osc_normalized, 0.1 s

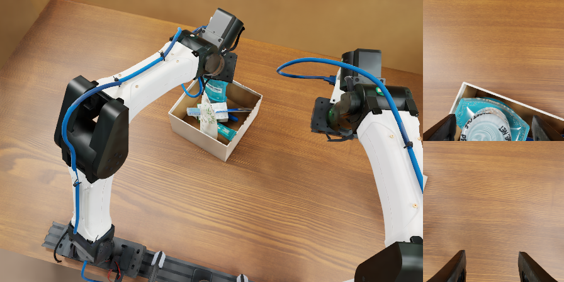R 378 -185 203, 38 1 -93, 4 -100 0, 42. L 494 101 160, 57 3 -82, 6 -100 0, 62. Camera -17 -22 823, 41 11 -90, 27 -96 1

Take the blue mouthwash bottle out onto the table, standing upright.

[0.000, 0.000, 0.000, 0.000, 0.000, 0.000, 0.13, -0.003, -0.009, 0.001, 0.000, 0.000, 0.000, -0.27]
